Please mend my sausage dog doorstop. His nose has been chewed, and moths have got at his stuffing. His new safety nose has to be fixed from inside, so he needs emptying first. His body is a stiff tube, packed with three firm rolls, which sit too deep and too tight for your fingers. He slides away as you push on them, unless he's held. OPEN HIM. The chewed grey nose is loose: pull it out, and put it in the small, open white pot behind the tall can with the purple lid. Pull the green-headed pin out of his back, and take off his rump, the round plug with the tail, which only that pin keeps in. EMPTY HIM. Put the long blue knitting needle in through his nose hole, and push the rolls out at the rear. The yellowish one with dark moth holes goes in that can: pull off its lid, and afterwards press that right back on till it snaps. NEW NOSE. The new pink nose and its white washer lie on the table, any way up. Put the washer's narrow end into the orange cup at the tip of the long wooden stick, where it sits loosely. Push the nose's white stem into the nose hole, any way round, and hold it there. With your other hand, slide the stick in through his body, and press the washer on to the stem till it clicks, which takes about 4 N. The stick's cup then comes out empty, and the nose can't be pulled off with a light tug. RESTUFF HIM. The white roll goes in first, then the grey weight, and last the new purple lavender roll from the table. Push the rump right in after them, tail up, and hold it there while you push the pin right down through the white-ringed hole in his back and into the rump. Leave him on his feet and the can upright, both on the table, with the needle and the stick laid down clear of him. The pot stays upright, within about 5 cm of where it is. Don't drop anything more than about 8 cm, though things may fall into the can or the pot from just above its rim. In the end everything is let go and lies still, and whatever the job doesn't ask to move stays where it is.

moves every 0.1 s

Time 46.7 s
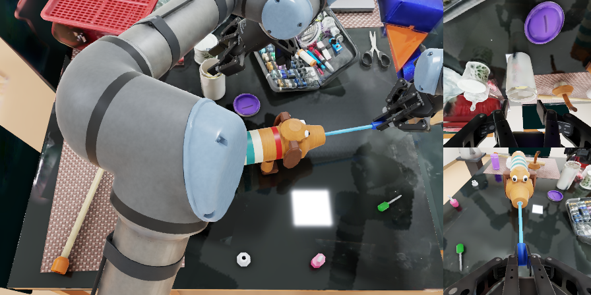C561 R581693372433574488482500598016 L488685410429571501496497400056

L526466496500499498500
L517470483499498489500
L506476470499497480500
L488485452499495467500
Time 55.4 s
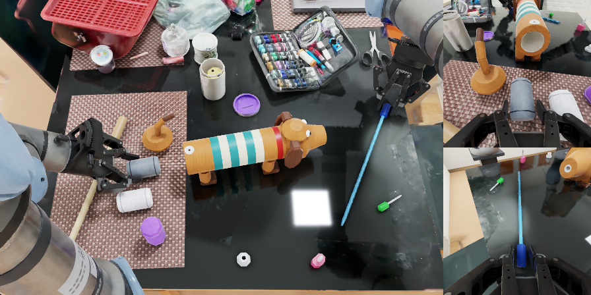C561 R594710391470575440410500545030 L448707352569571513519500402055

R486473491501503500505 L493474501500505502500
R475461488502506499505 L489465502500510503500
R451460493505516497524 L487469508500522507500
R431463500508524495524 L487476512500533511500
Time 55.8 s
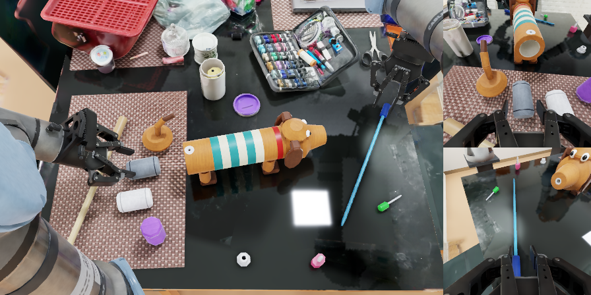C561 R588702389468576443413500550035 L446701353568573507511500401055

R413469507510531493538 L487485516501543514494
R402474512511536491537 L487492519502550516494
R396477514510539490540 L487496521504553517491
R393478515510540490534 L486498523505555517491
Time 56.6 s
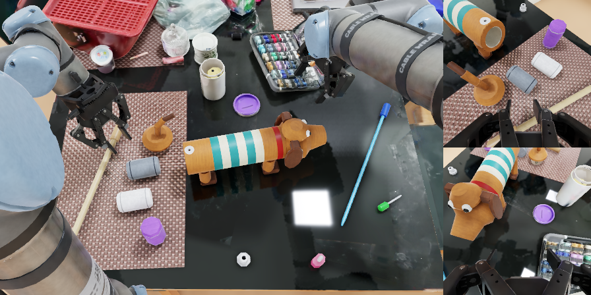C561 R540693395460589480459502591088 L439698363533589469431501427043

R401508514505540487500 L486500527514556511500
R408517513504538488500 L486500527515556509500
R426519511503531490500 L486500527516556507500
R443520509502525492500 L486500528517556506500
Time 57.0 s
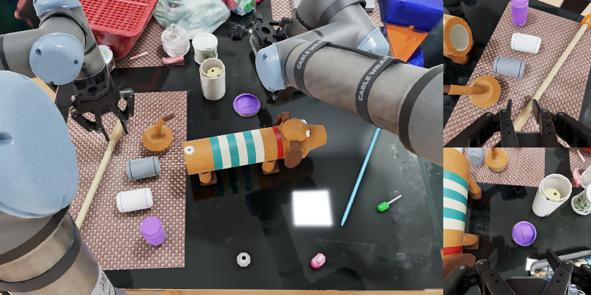C561 R518696398466594495489501599088 L435697370511595471406501466041

R463516505501516495500 L487500526517554504500
R478510503501510497500 L488500525516551502500
R489506502500505498500 L491500520513542501500
R495503501 L493499515510533500500
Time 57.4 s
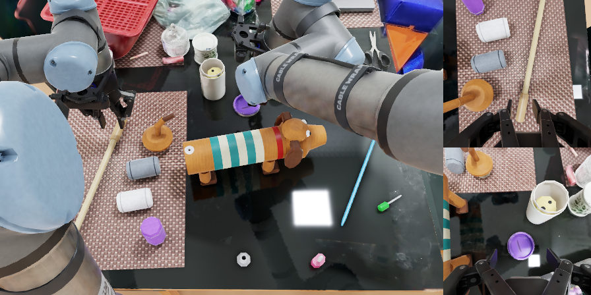C561 R511699399469595499500501600088 L432697376499598482400500508041

R498502501 L496500510506522500500
L498500505504513500500
L499500502502507500500
L500500500501503500500
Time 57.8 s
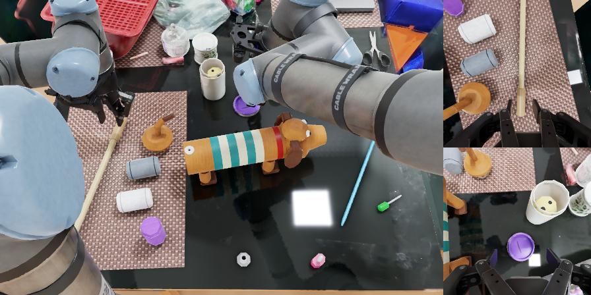C561 R510699399469595499501501600088 L431697378497599486402500522041

L500501500
hold
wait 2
R501505500
R500511500
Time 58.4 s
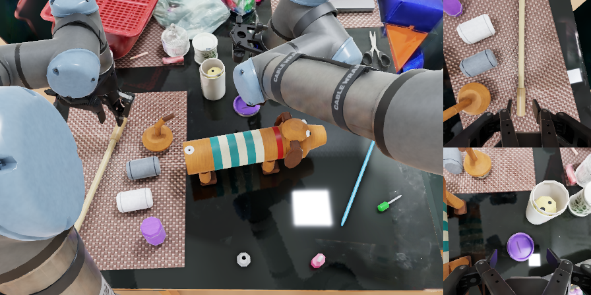C561 R510700399469595499500501600088 L431697378496599487403499523041

R499521500
R498530499
R497533499
R495533499
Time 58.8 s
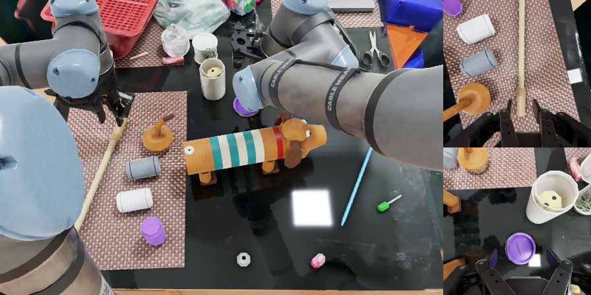C561 R510705400469595499500501600088 L431697378496599487403500523041

R494529499
R494525499
R495518499
R497512499
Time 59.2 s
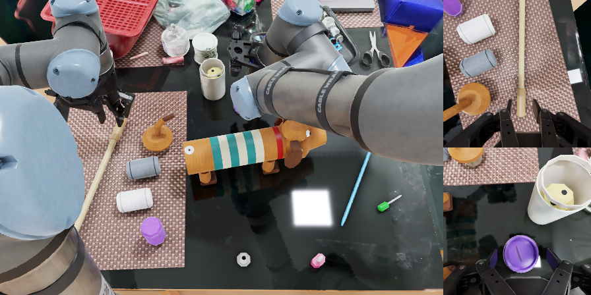C561 R508711400469595499500501600088 L431697378496599487403500523041

R498507499
R499504499
R500502499501500500460
R500500499501500500460
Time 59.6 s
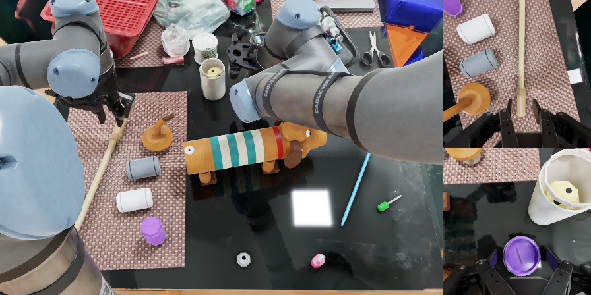C561 R508713399469595500500501600088 L431697378496599487403500523041

R501499500501500500460
hold
R500498500500500500460
R500498500500500500460
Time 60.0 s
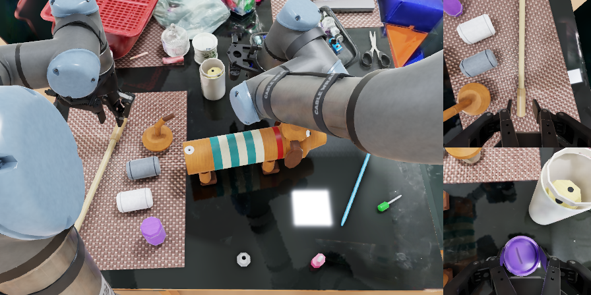C561 R508713399469595500500500600065 L431697378496599487403500523041

R500498500500500500460
R500498500500500500460
hold
hold
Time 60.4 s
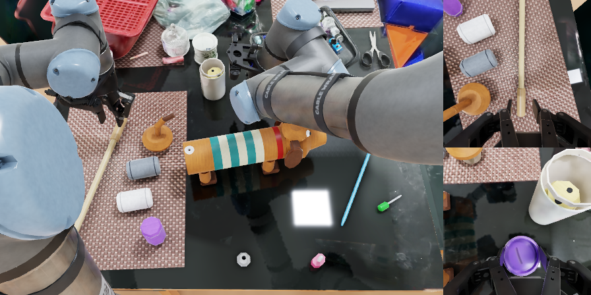C561 R508713399469595500500500600065 L431697378496599487403500523041

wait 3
R499493501
R499486501
R499466501
R498448502
R495431503
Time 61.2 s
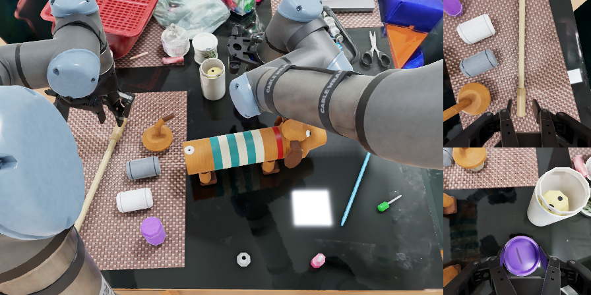C561 R508706399469595500500500600065 L431697378496599487403500523041

R491419505
R476426513
R461436520
R448456527
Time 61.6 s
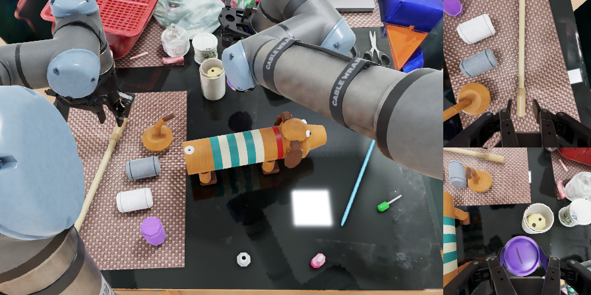C561 R503688402469595500500500600065 L431697378496599487403500523041

R439474531
R448493527
R459506521
R474509513
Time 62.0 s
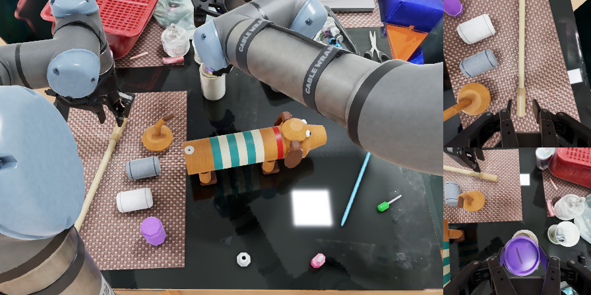C561 R490684409469595500500500600065 L431697378496599487403500523041

R485509508
R492507504
R496505502
R498504501
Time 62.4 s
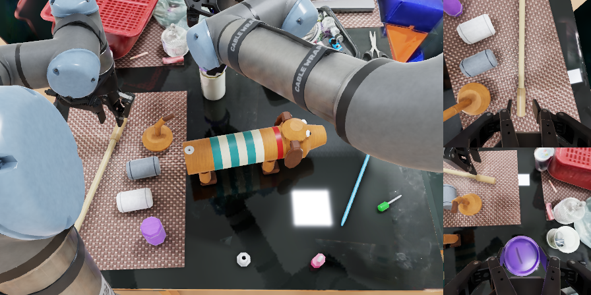C561 R488685410469595500500500600065 L431697378496599487403500523041

R499503501
R499502500
hold
hold
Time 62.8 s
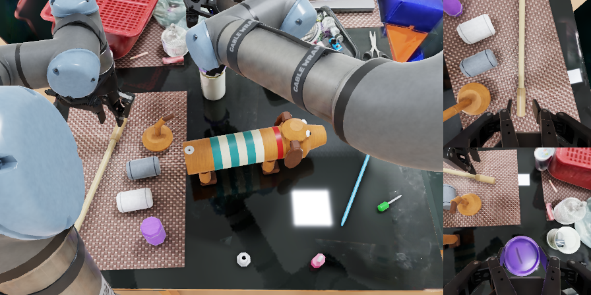C561 R487686410469595500500500600065 L431697378496599487403500523041

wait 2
R501503500
R501506500
R501509500
R501512500
R501512500
R501512500
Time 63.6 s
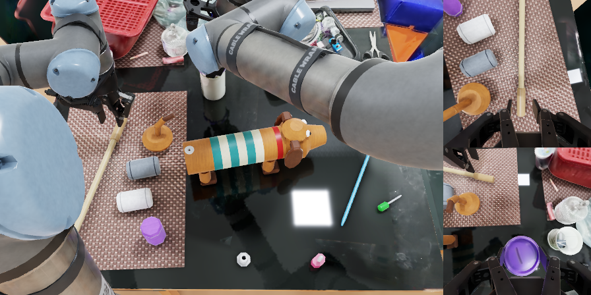C561 R487688410469595500500500600065 L431697378496599487403500523041

R501509500
R501506499
R501505499
R501503499
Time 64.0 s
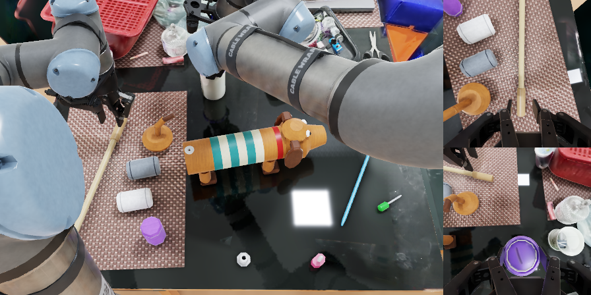C561 R487689411469595501500500600065 L431697378496599487403500523041

R501503499
R502503499
R502503499
R502503499
R501499499
R501495499
R501495499
R501495499
R501495499
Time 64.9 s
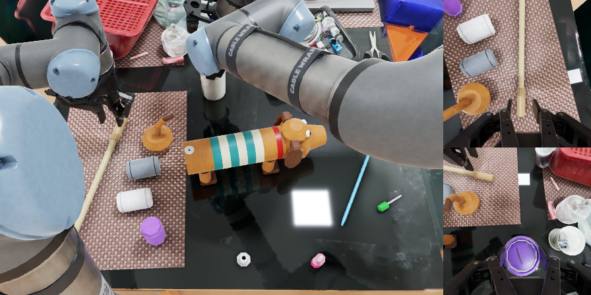C561 R487689410469595500500500600065 L431697378496599487403500523041

R501495500
R501496500
R501498500
hold
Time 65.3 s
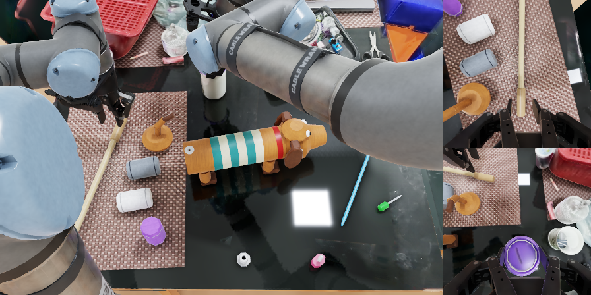C561 R487688410469595500500500600065 L431697378496599487403500523041

hold
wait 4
R499505500 L499505499
R499508500 L499510498
R499508500499500500523 L498521496
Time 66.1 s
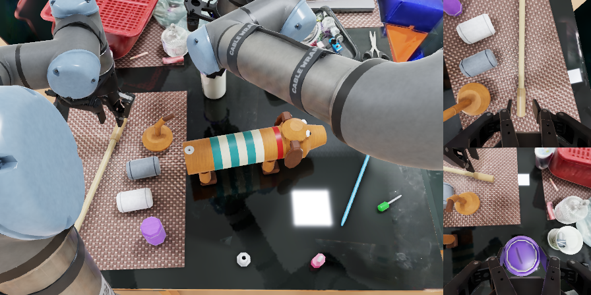C561 R487688410469595500500500600065 L431698378496599487403499523041

R499507500499500500523 L498530495
R499505500499500500523 L498534495
R499503500500500500523 L498534495
R501497500500500500519 L498531495
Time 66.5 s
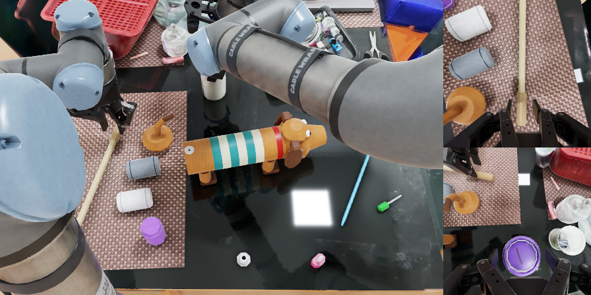C561 R487690410469595500500500600086 L431705377496599487403500523041

R503492500 L498527496
R504487500 L499520497
R506483500 L499513498
R504484500 L500508498
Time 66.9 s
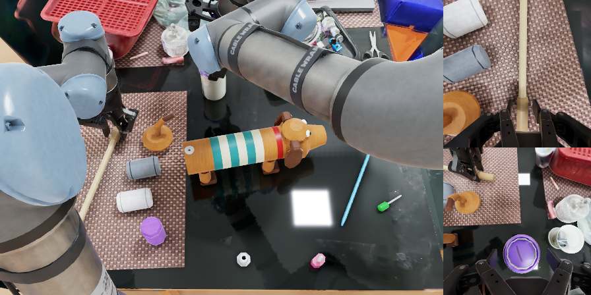C561 R488688410469595500500500600088 L431710376496599487403500523041

R503488500 L500504499
R502491500 L500503499499500500460
R501494500 L500502499499500500460
R500495500 L499501500499500500460
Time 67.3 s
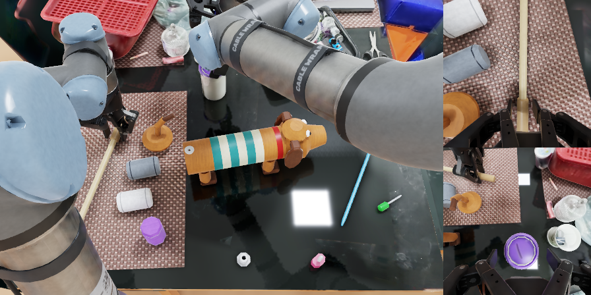C561 R489686410469595500500500600088 L431711375496599486403500523033

R500496500 L500500500
R500498500 L500499501500500500475
R500499500 L500499501500500500479
L500500500500500500479
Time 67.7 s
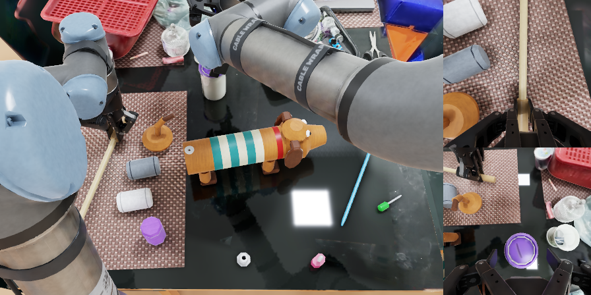C561 R489685410469595500500500600088 L431711376496599486403500523021

L500500500500500500479
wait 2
R501499493500499501492 L500493500499500500490
R502496485500498502492 L500485500497500501490
R506489463500493505470 L497470497492497502490
R510483443499489507470 L495455495488494503490
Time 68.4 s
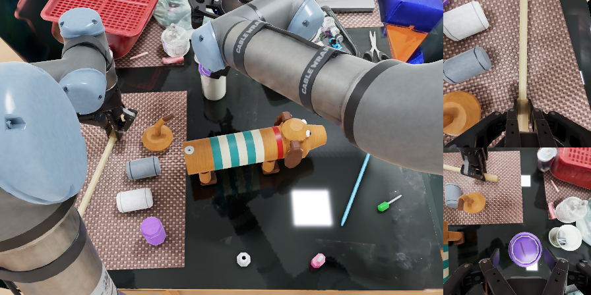C561 R490684407467595499498500600081 L430708375496598483402500522021

R513478422499485510467 L485457486486482502490
R516476407499482511469 L476463478486471501490
R517477397498481512481 L467473470487459500490
R519480391498480513491 L462481465488452499490
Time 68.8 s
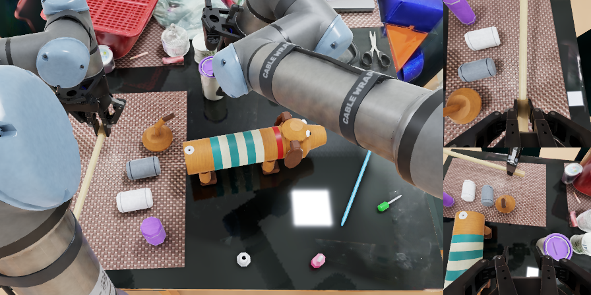C561 R493678386460591493484501599049 L425699371500596471400500501021

R519486388497479513500 L459486462489447498490
R520490386497479513500 L457490460490445498490
R520499387496479513500 L457492458490443496490
R520506387496479513500 L456493458491443495490
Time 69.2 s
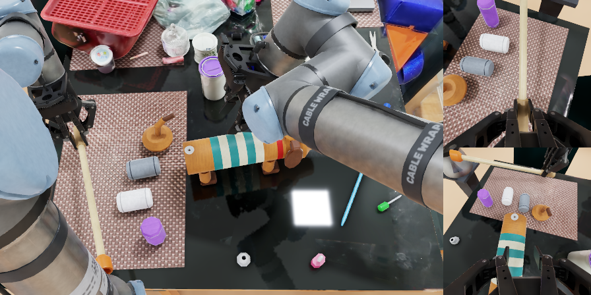C561 R498675359452586483467500595048 L415697361516593466410500457021

R520517390495479513500 L456493459491442494490
R519526392494479512500 L456493459492442493490
R519538396494479512500 L456493460493442492490
R518548399493479512500 L457493460494443491490
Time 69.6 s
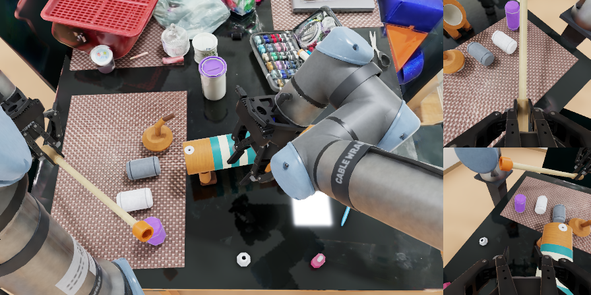C561 R503681333447580470451500587048 L404695351537589473440500420021

R517554406493479511500 L457493460495443491490
R517557411493480510500 L456493461496443490490
R514549428494484508500 L458493463497445490490
R512540443495487506500 L460494465499448490490
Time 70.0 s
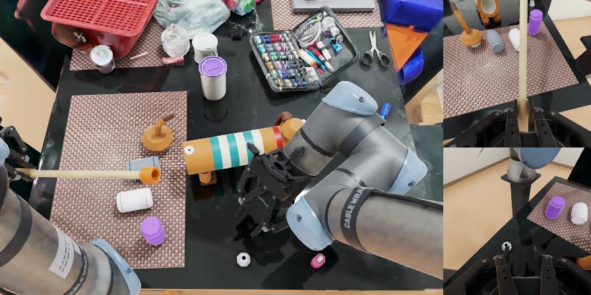C561 R507693312447573457438500578048 L393693342552585491484500401021

R508526462496492504500 L468495472500457492490
R505516477498495502500 L475496478500467494490
R503509487498497501500 L484497485500478496490
R502505493 L490498491500487498490
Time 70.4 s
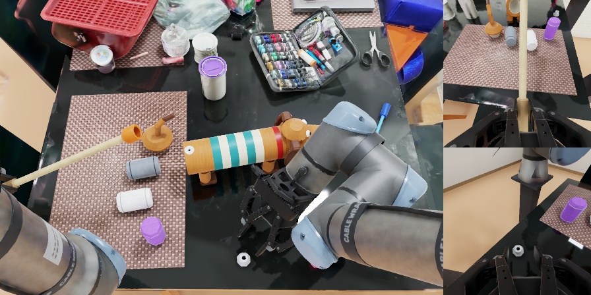C561 R508698306447571453433500575048 L387692336557582508514500401021

R501503496 L495499495500493499490
R501502498 L498499498500497500490
R501502499
hold
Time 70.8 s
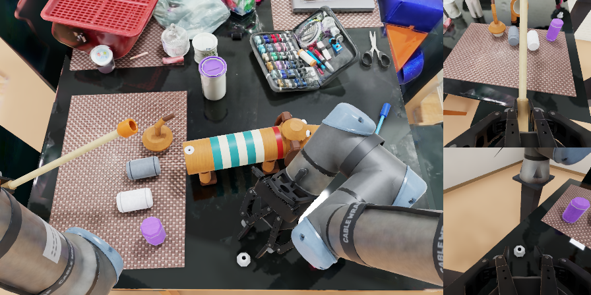C561 R508699305448570452433500574048 L386692335557581510518500402021

hold
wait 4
R499505500501499500500
R498510499501497500500
R496519497501495500500
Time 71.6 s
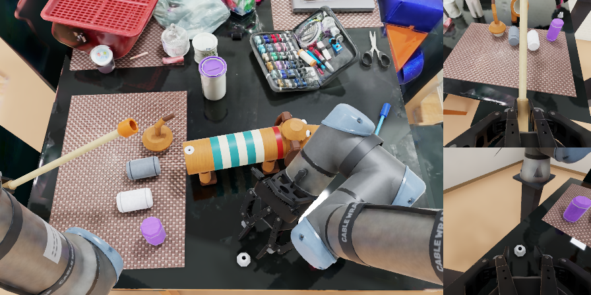C561 R508700305448570452432501574048 L386692335557582511518500402021

R494527494501493500500
R492528492501493500500
R491528490500494500500
R490523490500496500500
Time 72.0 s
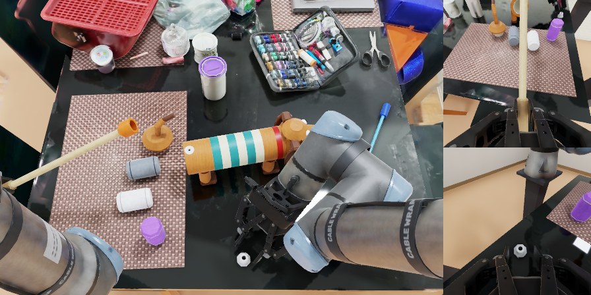C561 R507706303451571449429500570048 L386692335557582510518500402021

R491520489
R493514491
R495509493
R497505496
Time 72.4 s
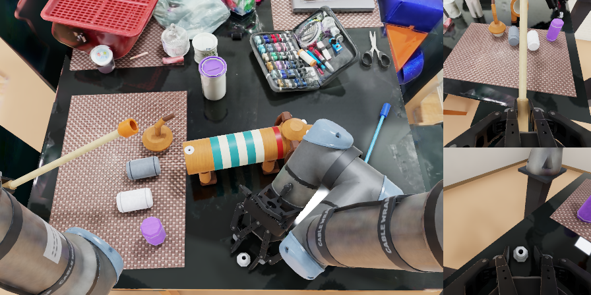C561 R505710301451571449428500569048 L386692335557582510518500402021

R499503497
R500501498500500500460
R500500499500500500460
R500500499500500500460
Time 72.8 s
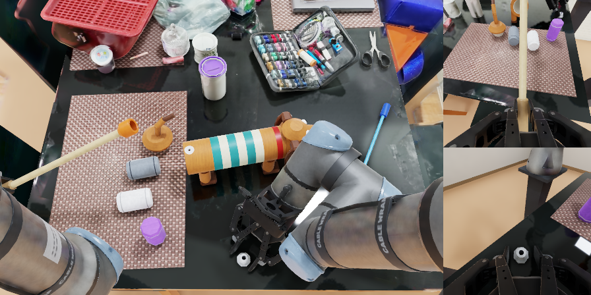C561 R505710301452571449428500569042 L386692335557582510518500402021

hold
R500500500500500501465
R500500500500500500474
R500500500500500500474
